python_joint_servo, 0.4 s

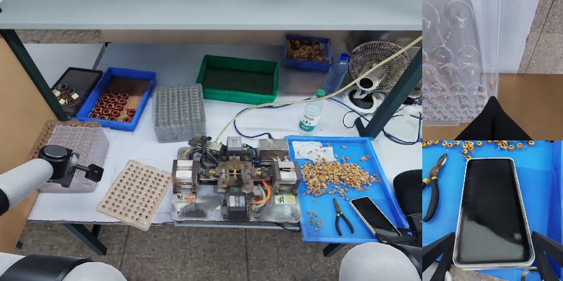R joints -31 73 -90 -56 90 -39 -33, 313 -527 44, 74 20 -64, 24 -97 -3, 77. L joints -55 68 -69 -87 -28 20 -63, 425 494 164, 4 43 -90, -100 1 -4, 0. Camera 19 29 877, 62 1 -78, 1 -100 0
right.servo_j([-0.546, 1.268, -1.577, -0.982, 1.572, -0.674, -0.572])
right.gripper.move(0.077)
left.servo_j([-0.961, 1.190, -1.203, -1.521, -0.486, 0.357, -1.096])
left.gripper.move(0.000)

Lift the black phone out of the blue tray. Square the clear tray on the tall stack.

right.servo_j([-0.553, 1.271, -1.582, -0.990, 1.569, -0.672, -0.566])
right.gripper.move(0.055)
left.servo_j([-0.962, 1.196, -1.198, -1.520, -0.477, 0.347, -1.098])
